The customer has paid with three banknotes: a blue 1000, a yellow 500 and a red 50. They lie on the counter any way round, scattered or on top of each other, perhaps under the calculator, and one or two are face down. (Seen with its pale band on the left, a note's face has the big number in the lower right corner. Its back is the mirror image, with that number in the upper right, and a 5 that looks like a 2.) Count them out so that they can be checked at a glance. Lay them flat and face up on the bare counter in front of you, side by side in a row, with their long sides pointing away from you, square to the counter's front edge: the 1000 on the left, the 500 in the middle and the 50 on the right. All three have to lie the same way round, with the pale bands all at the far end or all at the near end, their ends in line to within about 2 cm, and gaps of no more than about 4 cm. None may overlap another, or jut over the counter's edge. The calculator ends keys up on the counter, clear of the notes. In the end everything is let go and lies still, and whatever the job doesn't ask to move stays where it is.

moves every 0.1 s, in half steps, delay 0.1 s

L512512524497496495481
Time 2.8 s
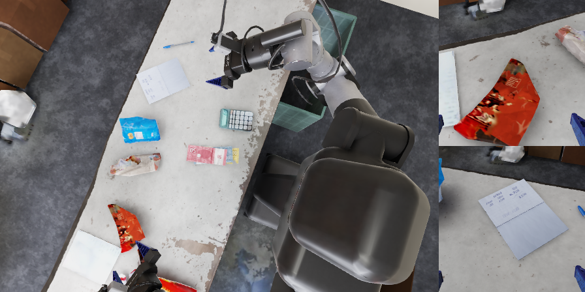C584 R489673334418558507509501600104e589675326 L429674188434558548559501580103e510676128

L526522549494492490481
L534524565493494490489
L518512538495496495500e476476495
L518514538495496495500e473468492
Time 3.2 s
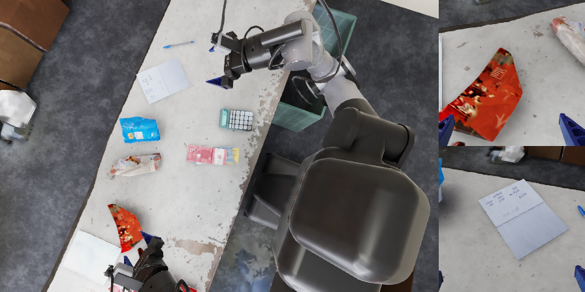C584 R489673334418558507509501600104e589675326 L434678197435563542554499584085e505675131

L524524548493492490500
L534526563491494489500
L518512540495498495500e466468509
L520514541496498493500e467462507
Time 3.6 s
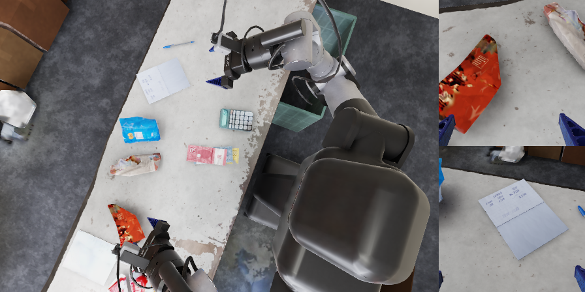C584 R489673334418558507509501600104e589675326 L439682207438570537550499586085e497670136

L523522546493492490500
L530526562493492490500
L518514538497496495500e468474526
L518514538496498493500e468466524
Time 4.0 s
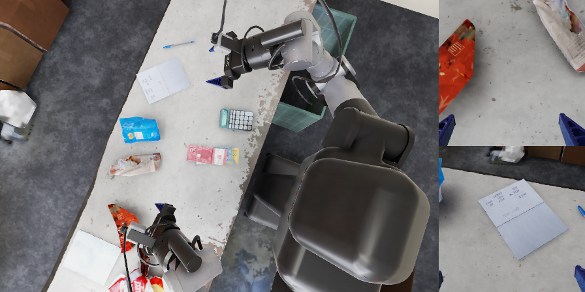C584 R489673334418558507509501600104e589675326 L443687215441575530545499589085e490666143

L523522546493492490500
L530526562493492488500
L516514538496496493500e475476537
L515514535497494495500e476472533
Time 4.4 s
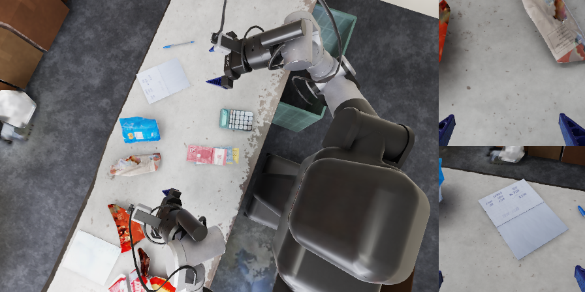C584 R489673334418558507509501600104e589675326 L448691225445580525540499591085e484662153

L520522547494490492500
L531528560493492488500
L515514535496496493500
L516514533496496493500
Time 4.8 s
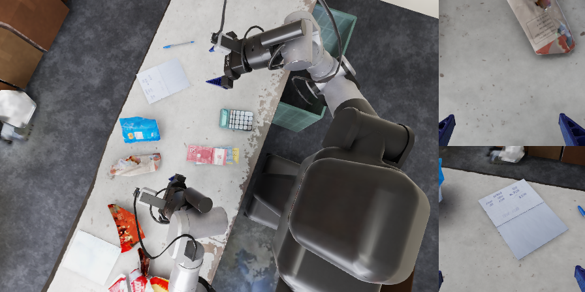C584 R489673334418558507509501600104e589675326 L453695234449584519535499594085e479657163

L524522548497490489500e488474557
L531526560495490488500e491474570
L513514535497496495500
L515518535498496493500
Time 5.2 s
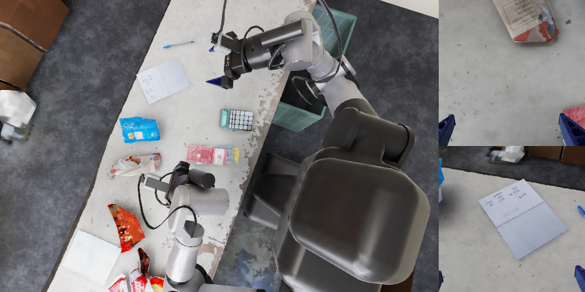C584 R489673334418558507509501600104e589675326 L457699243454588515530499596085e478654174

L522528548497490489500
L530532558496490486500e502476567
L514518531496494493500e495462534
L508518531497494495500
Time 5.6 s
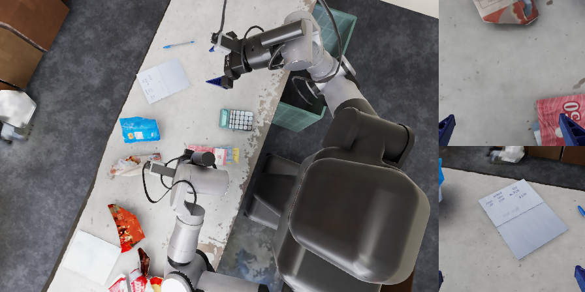C584 R489673334418558507509501600104e589675326 L463705252461591511524499597085e479652184

L519534543497490489500
L525538551497490487500
L512524530498494491500e504474532
L508520523500494494500e500468523
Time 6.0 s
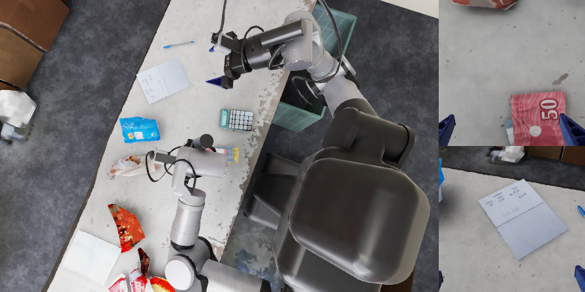C584 R489673334418558507509501600104e589675326 L468712261469595507519499598085e481651193

L500520521499494498500
L511524522497496495500
L508518517497496495500
L506514514499496496500e504484516
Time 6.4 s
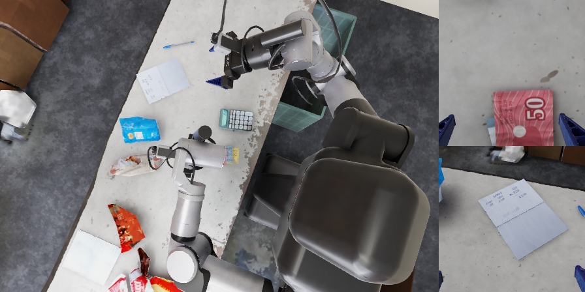C584 R489673334418558507509501600104e589675326 L468715264471596505515500599085e482648197

L505512512e501480511
L498506508500498500500
L500508506
L504508509499498498500
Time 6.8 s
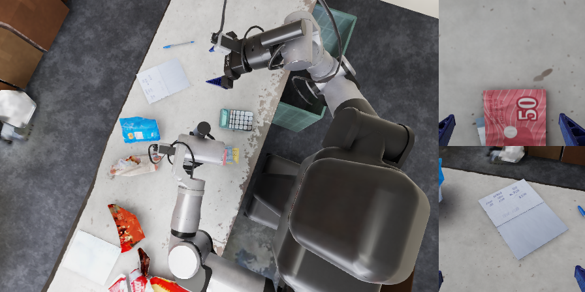C584 R489673334418558507509501600104e589675326 L469718267473596504514499599085e482646200

L506508510
L504506509501498498500e502486509
L503504505e499486504
L494498500
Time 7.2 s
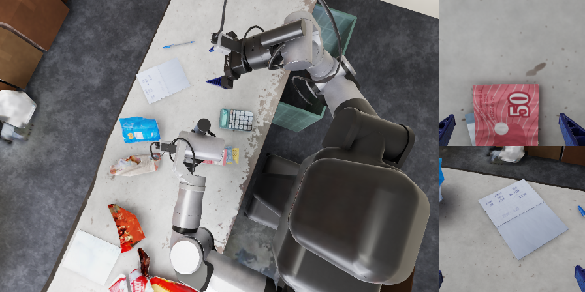C584 R489673334418558507509501600103e589675326 L471719268475597504513499599085e483646202

L496500499
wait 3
L498504499
L498508499
L501512498
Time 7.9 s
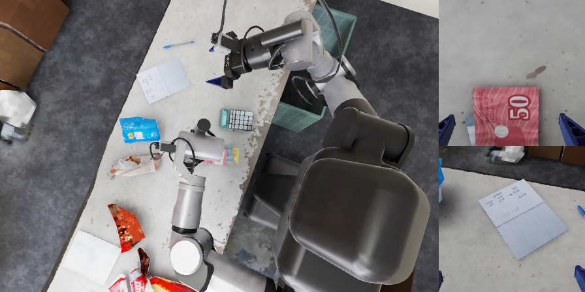C584 R489673334418558507509501600103e589675326 L470720268474597504513499599085e483645202

L503514497
L504516499
L504514499501502498500
L506514500
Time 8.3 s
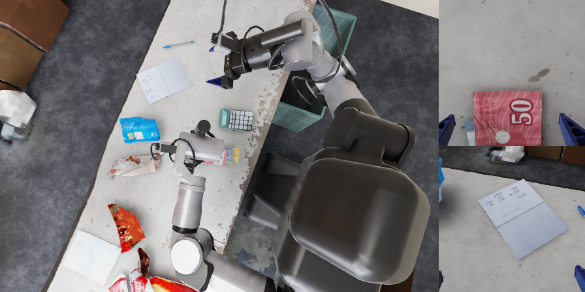C584 R489673334418558507509501600103e589675326 L470722268474596504512499599085e483646202

L505514497e500496500
L502514499e499496502
L498510499
L501512498
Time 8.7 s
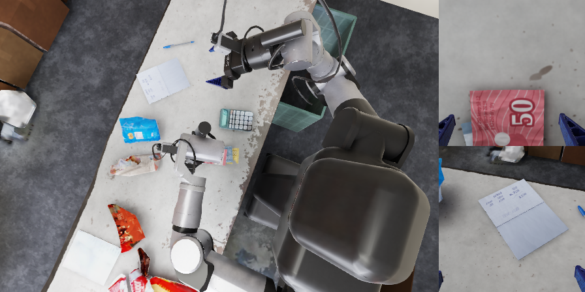C584 R489673334418558507509501600103e589675326 L470724268475597504513499599085e483647201

L504514499
L506514500
L506514500
L504516499
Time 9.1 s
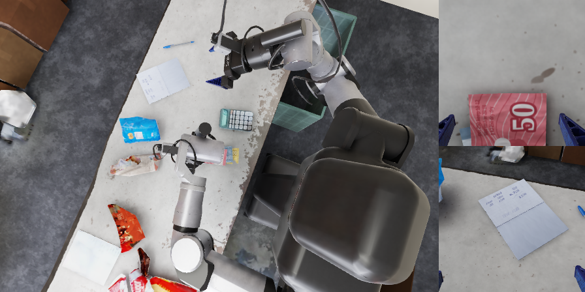C584 R489673334418558507509501600103e589675326 L470727268474597504513499599085e483648201

L504514499498502499500
L504512499
L502510501
L502510501
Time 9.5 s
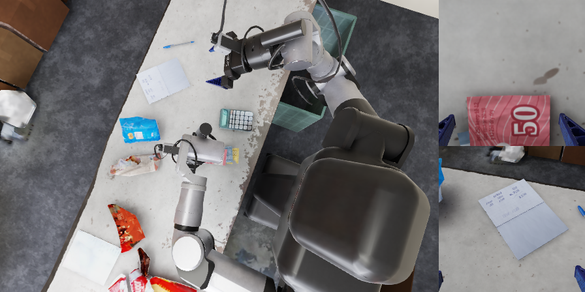C584 R489673334418558507509501600103e589675326 L471729267474597504514500599085e484649202

L504510501
L504512499
L504512501
L502512501
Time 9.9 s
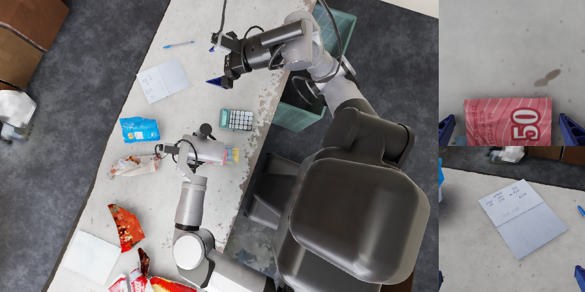C584 R489673334418558507509501600103e589675326 L471730268474597504514499599085e484649202

L500500500
L500500500
L500500500
hold
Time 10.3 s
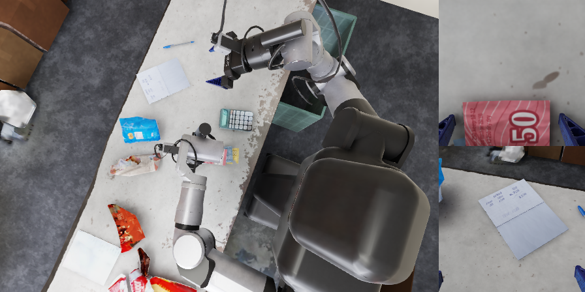C584 R489673334418558507509501600103e589675326 L470730268474597504514500599084e484649202

hold
hold
L504500501500500500460
L502502501502500501460
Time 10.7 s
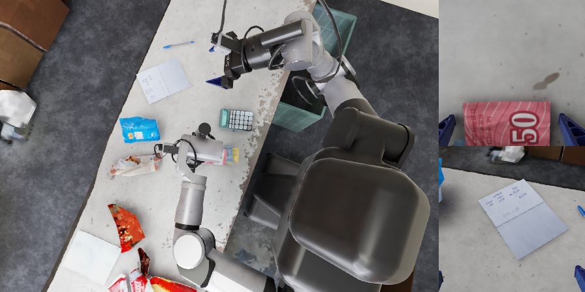C584 R489673334418558507509501600103e589675326 L470730268474597504514500599078e484649202

L501502498500500500470
L499502498500500500477
L499502498500500500477
L501502498500500500477
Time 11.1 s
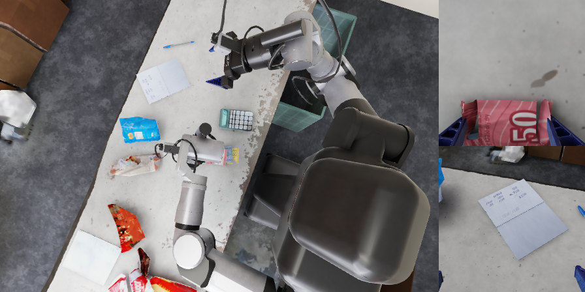C584 R489673334418558507509501600103e589675326 L471730268475597504514499599064e484649202

L497454495500512500490
L494408492500524500490
L491426504503516503490
L498474506
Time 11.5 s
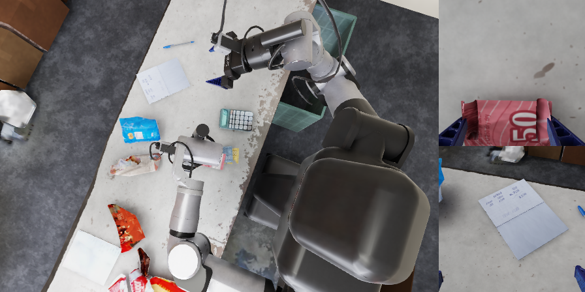C584 R489673334418558507509501600103e589675326 L470721267475597506523500597064e482645199

L503498503
L502498501
L500498500
hold
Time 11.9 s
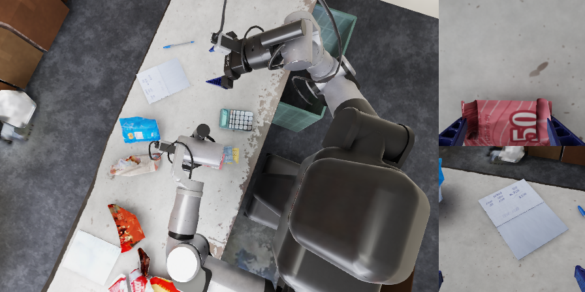C584 R489673334418558507509501600103e589675326 L470719267475597507524499597064e481643199

hold
hold
L490452493500504500490
L481406484500508500490
L474406458502508501490
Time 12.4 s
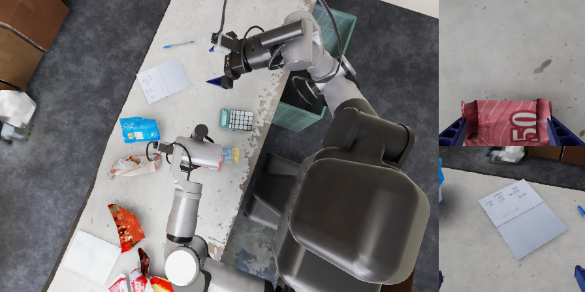C584 R489673334418558507509501600103e589675326 L469713265475597507526500597064e480641196

L479436428500508500490
L476488429500508500490
L477528448502510499490
L479542455501508498490
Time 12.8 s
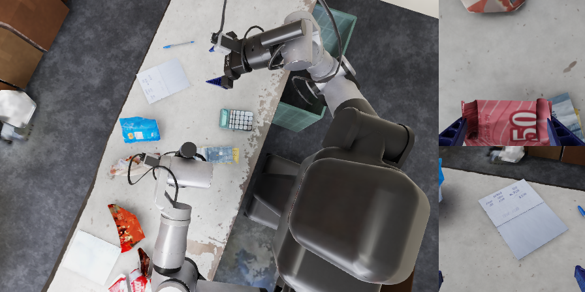C584 R489673334418558507509501600103e589675326 L462705252476597509533499594064e476636184

L477550479
L477562502500504500490
L479566509499504498490
L486546504
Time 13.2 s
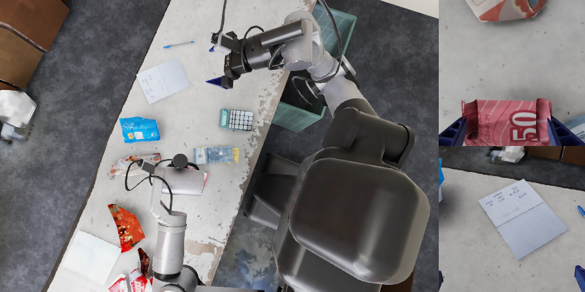C584 R489673334418558507509501600103e589675326 L458714250476596510536499593064e475640179

L489536503
L490536506
L495538505
L495530503
